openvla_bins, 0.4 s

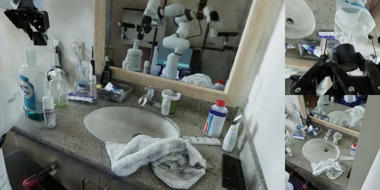R -363 -202 613, 2 64 77, -98 -15 15, 43. Camera 400, 11 -92 -37

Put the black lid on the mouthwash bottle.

118 128 129 128 128 128 9
